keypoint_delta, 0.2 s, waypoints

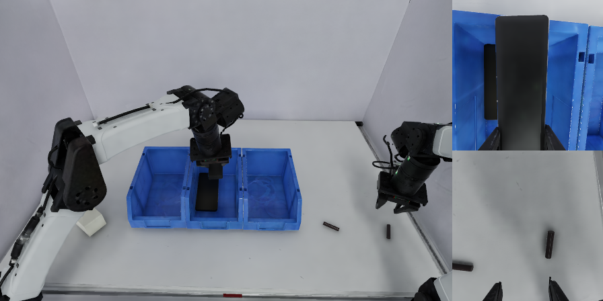R 421 581 445, 0 100 6, 92 2 -39, 41. L -29 525 552, 11 94 32, 99 -12 3, 38. Camera 675, 0 66 76, 100 0 0

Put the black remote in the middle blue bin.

R515520499500500488492500492 L506493496496498500517498504
